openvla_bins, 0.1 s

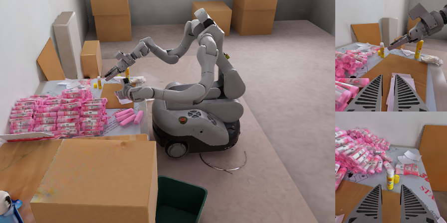R -440 -248 2140, -79 60 13, -28 -54 79, 51. L -327 -131 1969, -47 -9 88, 86 -28 43, 32. Base. Camera 1084, 0 -83 -56

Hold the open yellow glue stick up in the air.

126 128 129 128 128 129 108 128 128 127 129 128 127 72 128 128 128
